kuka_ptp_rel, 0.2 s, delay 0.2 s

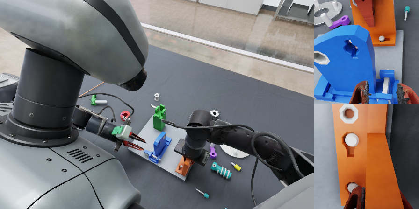R joints 18 144 -49 -25 -93 95, 304 -155 59, 0 0 -100, 0 -100 0, 14. L joints 7 132 -43 84 25 -23, 259 16 98, 24 -90 -36, -96 -17 -22, 20. Camera 4 -197 696, 57 33 -76, 50 -87 0

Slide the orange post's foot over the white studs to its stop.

R: PTP_REL {A1 0.08, A2 -0.09, A3 -0.17, A4 0.19, A5 0.46, A6 -0.29}
R: GRIP(44.3)
L: GRIP(18.5)
